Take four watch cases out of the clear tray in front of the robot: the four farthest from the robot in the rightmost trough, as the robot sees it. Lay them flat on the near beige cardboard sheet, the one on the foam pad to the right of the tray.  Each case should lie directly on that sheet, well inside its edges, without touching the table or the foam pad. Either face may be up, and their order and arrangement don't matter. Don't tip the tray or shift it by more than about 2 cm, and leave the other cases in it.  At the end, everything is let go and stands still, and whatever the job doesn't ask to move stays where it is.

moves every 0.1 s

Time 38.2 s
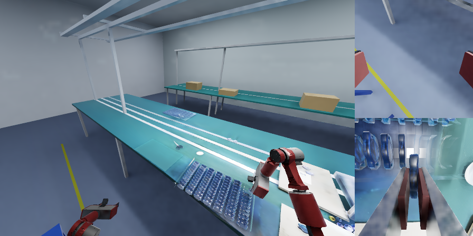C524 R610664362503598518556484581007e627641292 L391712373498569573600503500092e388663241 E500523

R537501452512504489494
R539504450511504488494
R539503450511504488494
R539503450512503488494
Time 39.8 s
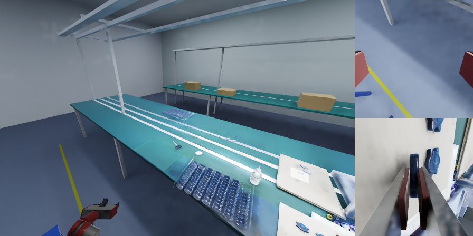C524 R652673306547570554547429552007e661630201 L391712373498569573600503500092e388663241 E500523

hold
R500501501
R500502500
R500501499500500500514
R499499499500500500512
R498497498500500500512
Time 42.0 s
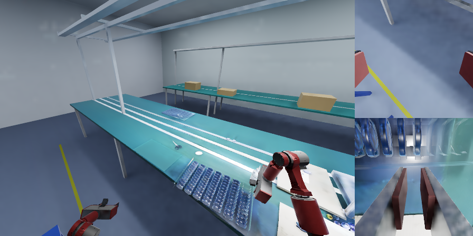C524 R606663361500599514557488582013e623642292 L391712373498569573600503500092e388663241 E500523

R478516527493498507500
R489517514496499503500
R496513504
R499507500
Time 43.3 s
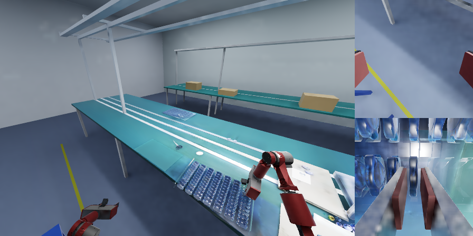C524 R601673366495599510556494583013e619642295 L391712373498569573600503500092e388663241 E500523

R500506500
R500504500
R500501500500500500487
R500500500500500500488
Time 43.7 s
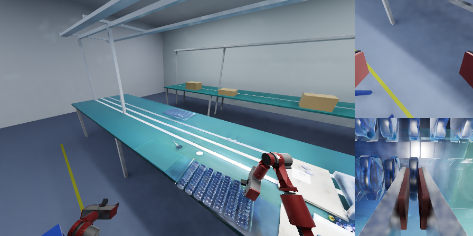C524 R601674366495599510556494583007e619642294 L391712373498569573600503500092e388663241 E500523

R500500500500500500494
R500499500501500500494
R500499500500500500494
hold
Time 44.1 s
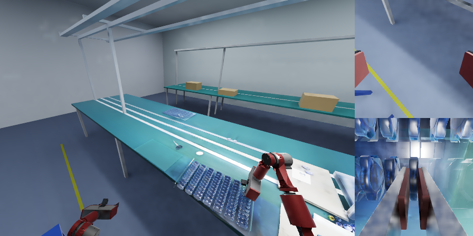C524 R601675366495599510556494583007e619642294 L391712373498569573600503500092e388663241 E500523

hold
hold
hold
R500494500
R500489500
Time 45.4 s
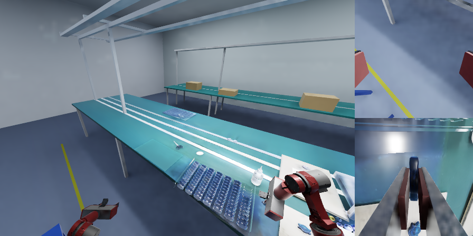C524 R617665344520592534556461573007e633650271 L391712373498569573600503500092e388663241 E500523

R537504454514504486494
R537504454515505486494
R536505456514505486494
R534507456512504487494
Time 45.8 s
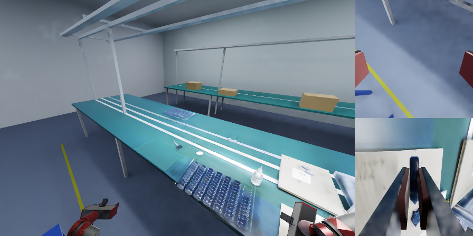C524 R632666326541577550551436557007e645650240 L391712373498569573600503500092e388663241 E500523

R526513466508502491494
R519519474504501495494
R510517486
R505514494
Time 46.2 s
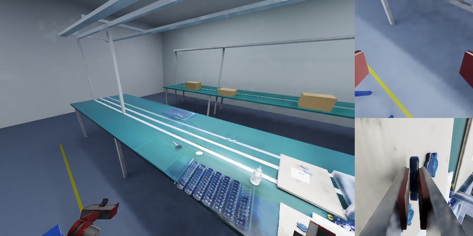C524 R639673317546571553547429553007e652645220 L391712373498569573600503500092e388663241 E500523

R501507499
hold
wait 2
R501501500
R501503500
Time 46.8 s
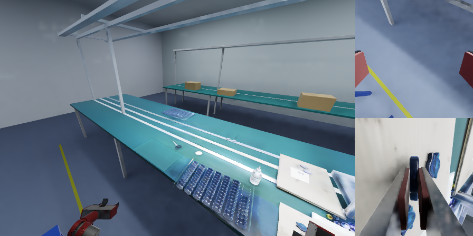C524 R639674318546570554547429552007e652645219 L391712373498569573600503500092e388663241 E500523

R499501499500500500514
R499499499500500500512
R498497498500500500512
R497496497500500500507
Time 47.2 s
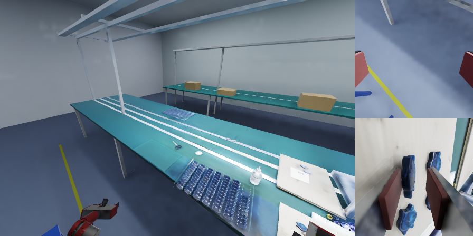C524 R639674317547570554547429552025e652645219 L391712373498569573600503500092e388663241 E500523

R496493495500500500510
R495491494500500500507
R498479499500500500522
R502467504500500500520
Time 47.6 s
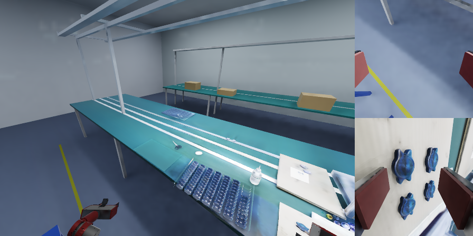C524 R637669314547571553547430553052e651645221 L391712373498569573600503500092e388663241 E500523

R504462507501500500540
R505462506501500500536
R503478504500500500513
R500493502
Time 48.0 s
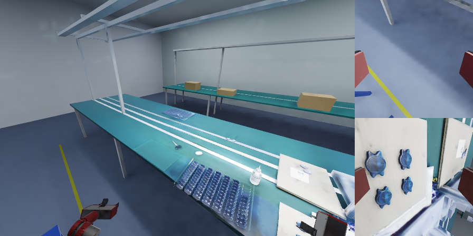C524 R639656317547570554547429552090e652646231 L391712373498569573600503500092e388663241 E500523

hold
hold
hold
hold
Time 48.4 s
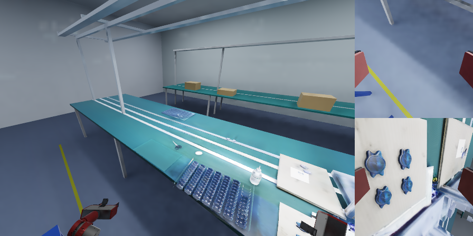C524 R639656317547570554547429552090e652646232 L391712373498569573600503500092e388663241 E500523

hold
hold
hold
hold
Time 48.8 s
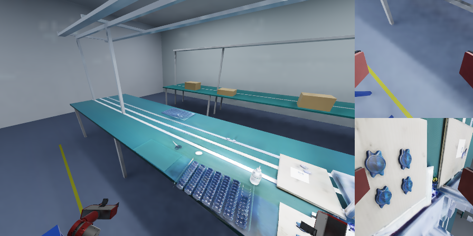C524 R639656317547570554547429552090e652646232 L391712373498569573600503500092e388663241 E500523

hold
hold
hold
hold
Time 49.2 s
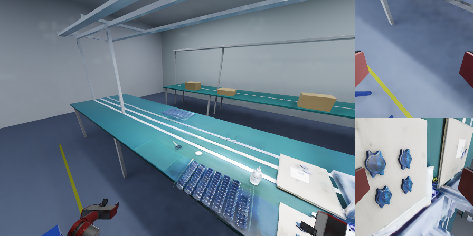C524 R639656317547570554547429552090e652646232 L391712373498569573600503500092e388663241 E500523

done
